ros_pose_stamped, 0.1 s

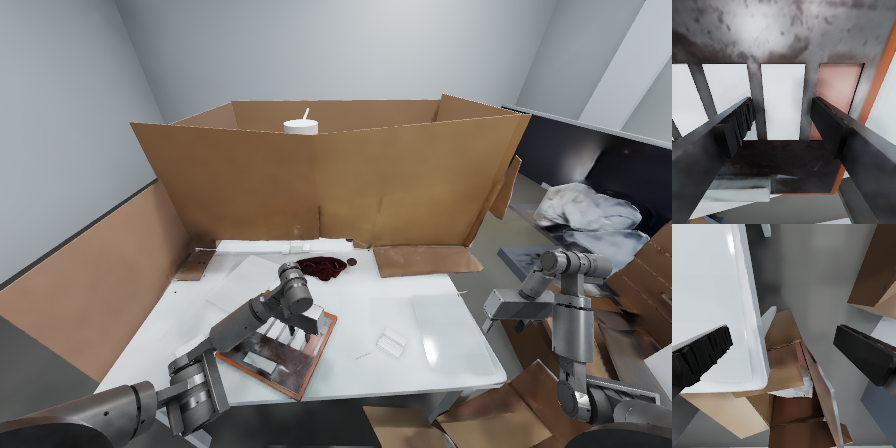R 472 -536 58, -1 2 -100, -1 -100 -2, 96. L 462 123 30, 0 0 -100, -38 -93 0, 51. Base. Camera 58 -2 767, 82 1 -58, 1 -100 0
right_pose: {position: {x: 0.4723, y: -0.5361, z: 0.0581}, orientation: {x: -1.000, y: 0.005, z: 0.007, w: 0.008}}
right_gripper: {position: 0.0957}
left_pose: {position: {x: 0.4616, y: 0.1226, z: 0.0298}, orientation: {x: -0.981, y: 0.192, z: 0.002, w: 0.000}}
left_gripper: {position: 0.0506}
base: {forward: 0.0000, left: 0.0000, turn_left: 0.000}

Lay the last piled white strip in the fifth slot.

right_pose: {position: {x: 0.4723, y: -0.5362, z: 0.0582}, orientation: {x: -1.000, y: 0.005, z: 0.007, w: 0.008}}
left_pose: {position: {x: 0.4580, y: 0.1274, z: 0.0423}, orientation: {x: -0.981, y: 0.192, z: 0.003, w: 0.003}}
left_gripper: {position: 0.0503}
